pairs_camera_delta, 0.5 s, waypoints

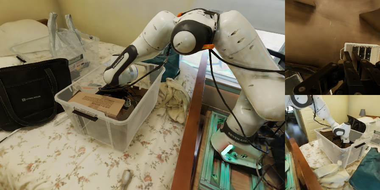R -165 81 975, -10 87 48, -99 -12 1, 8. Camera 716, 5 -78 -62

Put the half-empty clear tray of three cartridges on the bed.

position x=+10 y=-34 z=-23 rotation rx=+4.9 ry=-20.7 rz=-13.0 grip=+24
